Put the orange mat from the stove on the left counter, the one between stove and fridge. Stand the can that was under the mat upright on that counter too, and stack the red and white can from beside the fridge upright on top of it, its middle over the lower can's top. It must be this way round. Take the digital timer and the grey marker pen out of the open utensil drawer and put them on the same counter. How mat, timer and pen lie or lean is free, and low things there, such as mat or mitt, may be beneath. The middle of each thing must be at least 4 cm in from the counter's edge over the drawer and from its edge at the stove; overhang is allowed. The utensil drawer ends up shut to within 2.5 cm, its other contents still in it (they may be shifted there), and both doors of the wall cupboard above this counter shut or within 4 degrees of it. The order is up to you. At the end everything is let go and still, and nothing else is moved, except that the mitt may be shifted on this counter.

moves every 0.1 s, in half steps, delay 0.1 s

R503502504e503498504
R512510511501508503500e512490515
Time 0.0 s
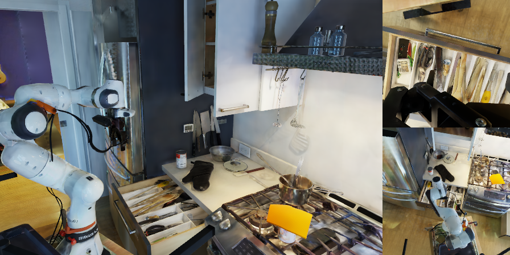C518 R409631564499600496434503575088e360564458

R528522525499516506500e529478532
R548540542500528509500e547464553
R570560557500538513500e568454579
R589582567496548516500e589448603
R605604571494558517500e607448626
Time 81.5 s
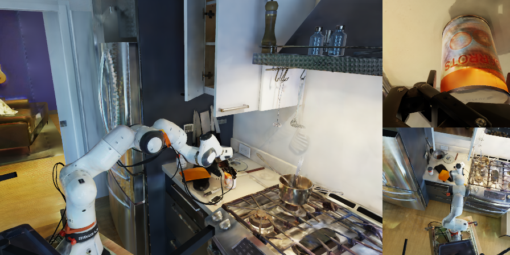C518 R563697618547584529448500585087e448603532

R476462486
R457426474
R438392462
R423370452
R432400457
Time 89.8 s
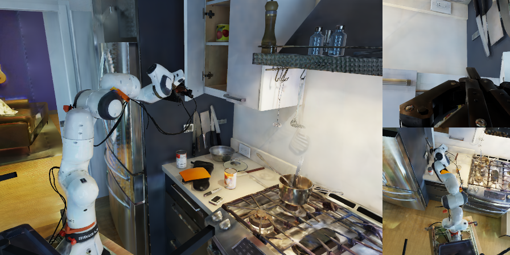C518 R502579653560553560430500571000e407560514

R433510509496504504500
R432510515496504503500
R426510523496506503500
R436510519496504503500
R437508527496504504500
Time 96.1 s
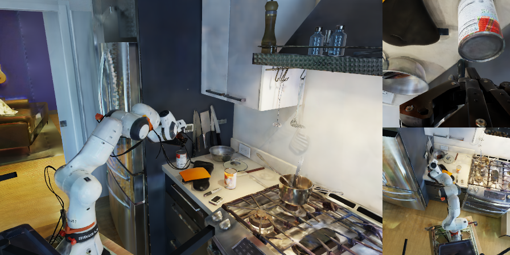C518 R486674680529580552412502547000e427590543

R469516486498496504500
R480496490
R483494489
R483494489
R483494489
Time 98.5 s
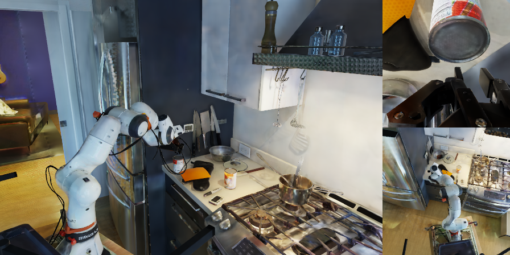C518 R479679671524584549411499545032e427585539

R478490415489502504540
R477496412489502504540
R485512436490500502533
R495524462493500501525
R503538490496498500516
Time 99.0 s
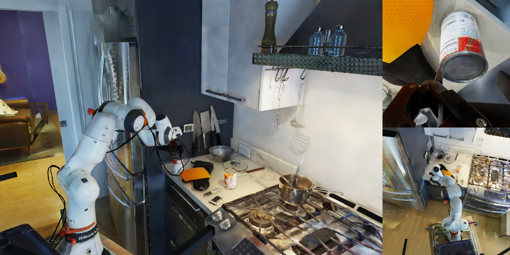C518 R476680659523587544412499547075e425578532

R511548510498498499508
R514540516
R519542525
R521540533
R524536537
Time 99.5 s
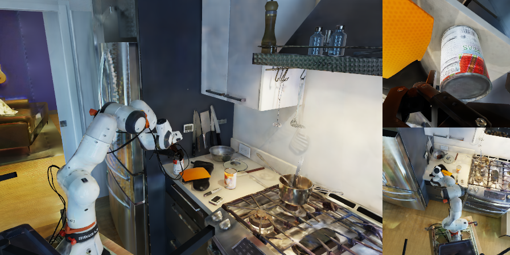C518 R476687657521588543412498547087e426580534

R523534539501498494500
R522530536501498494500
R521524533501498494500
R522520531501498494500
R523518530501498494500
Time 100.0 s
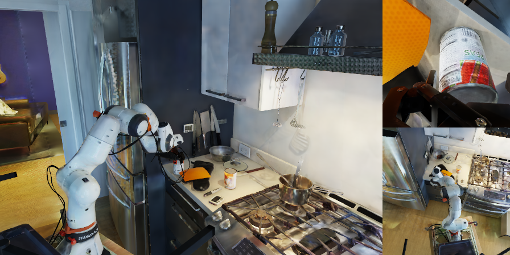C518 R477693660520588542412497547087e428584537

R521520529502498492500
R520518526500498491500
R519514525499498493500
R516508522501498494500
R517504520501500494500
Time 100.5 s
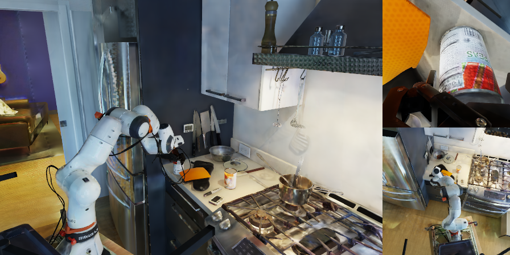C518 R478695662520588543412498547087e428587539

R516504517501498494500
R514504516501498494500
R512504515
R507504513
R504502509
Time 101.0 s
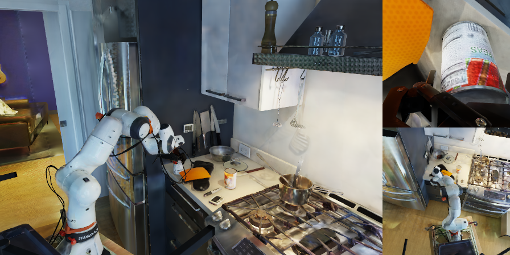C518 R479696663522588543411500546087e429588540

hold
hold
hold
R500498496
R498498495
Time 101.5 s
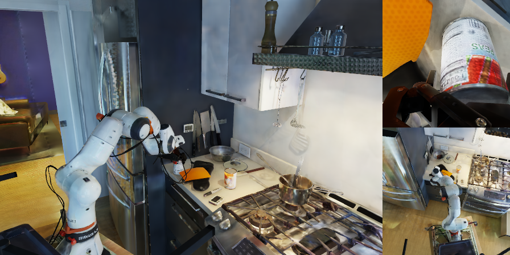C518 R480696665523587543411500546087e429589541

R498500495
R498500495
R498500495
R497500496
R497500496
R497500496500500500460
R497500496500500500460
R497500496500500500460
R498500495500500500460
R498500495499500502460
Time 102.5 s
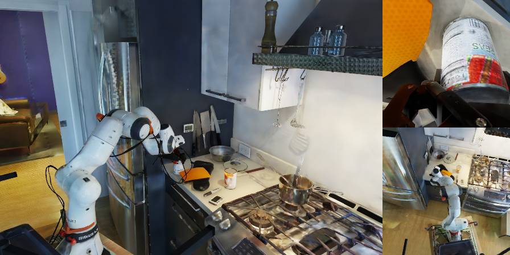C518 R480696665523587544411500546074e429589541

R498500495499500502460
R498500495499500502460
R498500495
R498500495
R498500495
R498500495
R497456496
R497412496
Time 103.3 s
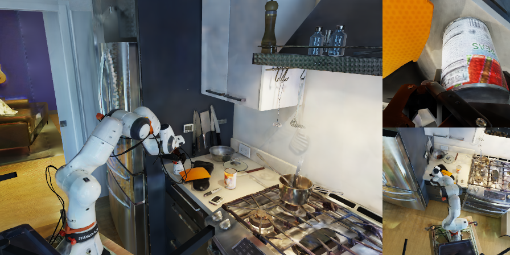C518 R480696664522587544411500546074e429588540

R498368499
R500332504
R498360504
R496404503
R496450503
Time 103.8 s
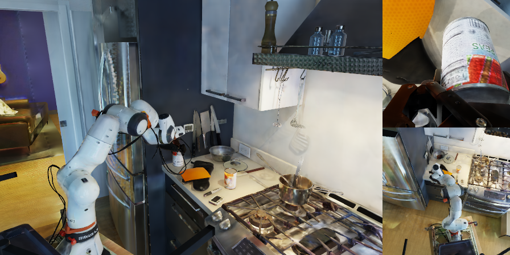C518 R480678664522588543412499548074e427582535

R498476504
R501482507
R504478509
R504478511
R504480509
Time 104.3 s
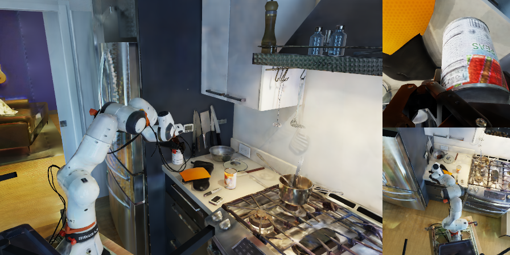C518 R479676663522588543411499546074e426580534

R504486509
R504492506
R503500504
R501504503
R501504503
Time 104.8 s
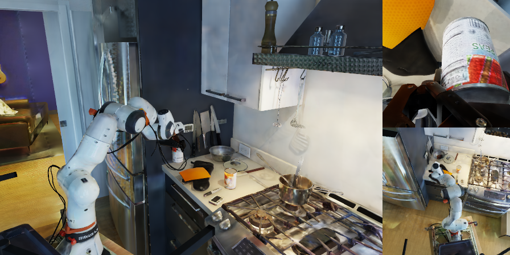C518 R480673664522587543411500546074e425579533

R501504503
R501504503
R501504503
R501504503
R501504503
R501504503
R501504503
R501502503
R501502503
R503500504
R503498504
R501498503
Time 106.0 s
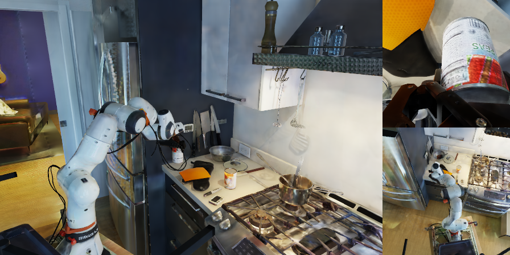C518 R480674664522588543411499546074e426579534

hold
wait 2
R541496489501508498490e506504501
R646484455499526497490e530518493
R781468395498550499490e564534481
R750472404500546500490e558532482
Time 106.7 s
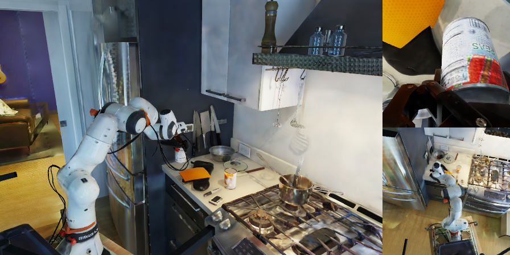C518 R489672661525587542414500551074e427580533

R813464351500556500490e578546470
R704480397501538503490e556536483
R737472353501546503490e564546474
R738468329501548503490e567548469
R678474368501536503490e552540477
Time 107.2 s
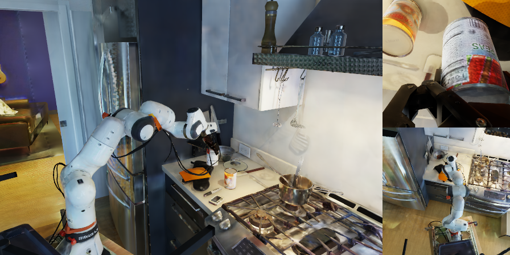C518 R540666634538587531435501576074e439586528

R637480392502528501490e541534480
R566494453501514503490e523524494
R523502489501506503490
R504504506
R499504506
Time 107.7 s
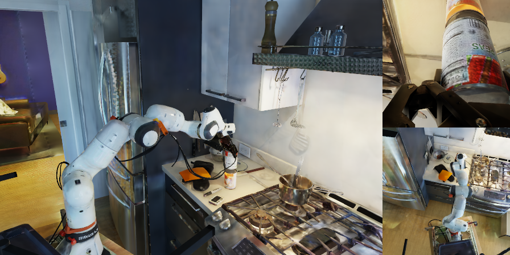C518 R562662617542587526447501585074e445590524

R500504500
R502504496
R503502495
R504502496
R504502496
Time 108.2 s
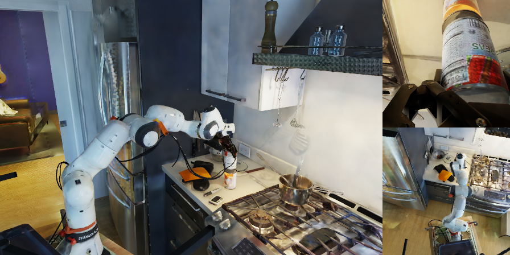C518 R562662617542587526447500585074e445591524

R502502496
hold
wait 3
R500508500
R500516500
R502522501
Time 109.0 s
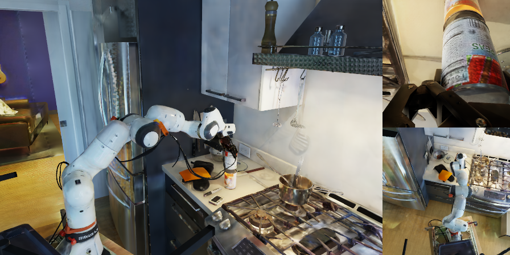C518 R562663617541587525447500585074e445591524

R502518501
R503516504
R504514504
R504516504
R506518505
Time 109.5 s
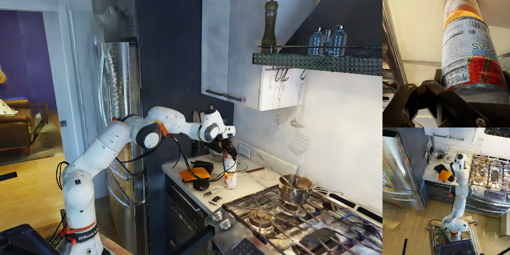C518 R562667617540588525447500585074e446592525

R506512505
R506506505
R506500505
R506498505
R506498505
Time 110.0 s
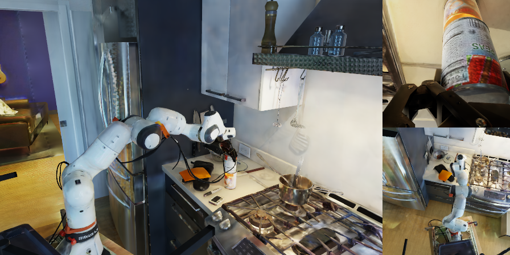C518 R562669617540588525447500585074e446593525

R506498505
R505500503
hold
hold
hold
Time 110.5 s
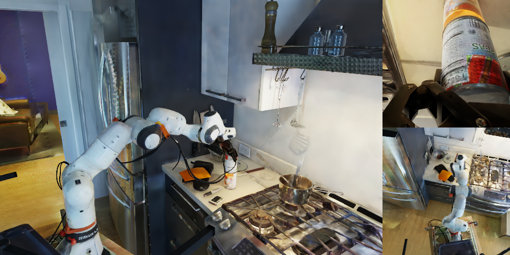C518 R563668617541587526447499585074e447593525

hold
R498500499498500499514
R499498497498500499514
R499498497500500500514
R497502496499500502508
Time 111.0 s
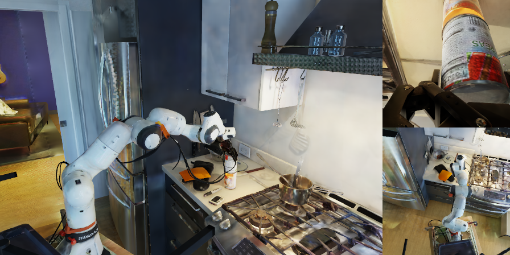C518 R563668618542587526447500585083e447593525

R494510495
R492512494
R492512494
R492512494
R492512494
R494508495
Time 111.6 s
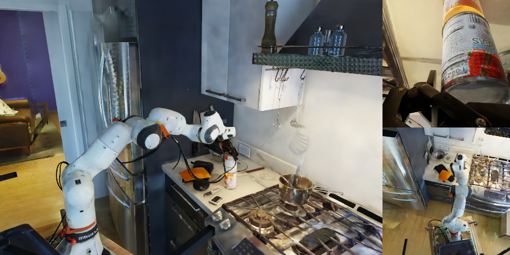C518 R563668618542587526447500585087e446593525

R496504496
R480462486
R461420476
R444382465
R425362458
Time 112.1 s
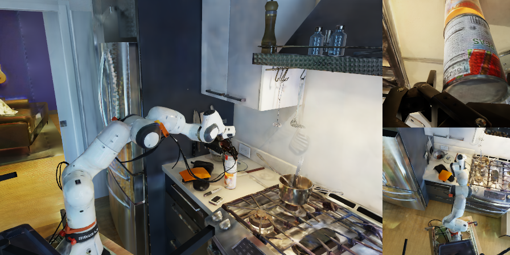C518 R562664617542587526447501585087e445590524

R414356452
R408362451
R427408463
R448452474
R468490488
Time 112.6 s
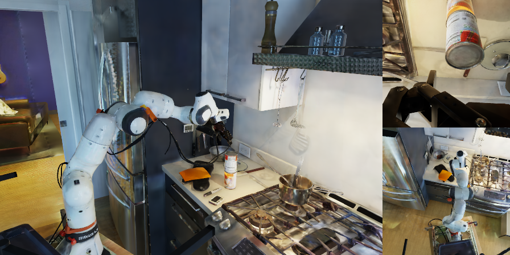C518 R552639610543587525448502586087e434575517

R481508497
R487508503
R491500504
R495494506
R496492504
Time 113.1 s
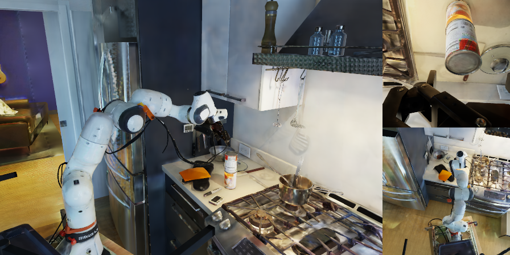C518 R549640608541588524449500586087e432573515

R498492504
R499494502
hold
hold
hold
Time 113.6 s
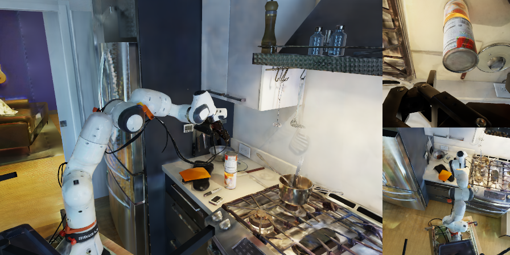C518 R548639609541587526447500585087e431572515

hold
hold
hold
hold
hold
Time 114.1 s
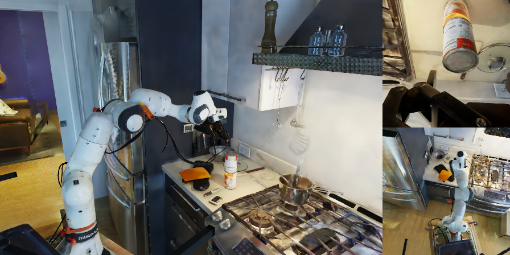C518 R548639609541587526447500585087e431572515

hold
hold
hold
hold
hold
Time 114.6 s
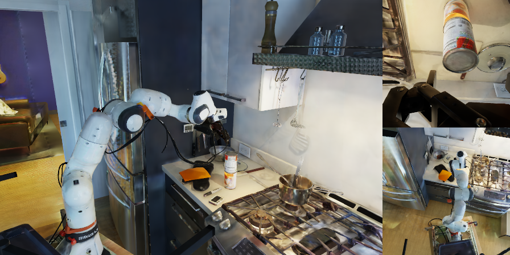C518 R548639609541587526447500585087e431572515

hold
hold
hold
hold
hold
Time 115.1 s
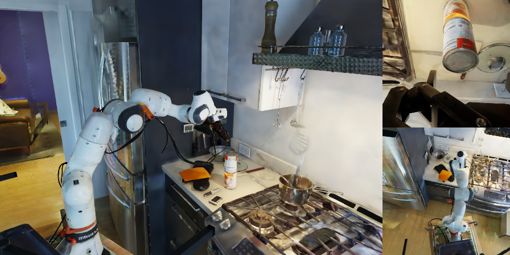C518 R548639609541587526447500585087e431572515

done
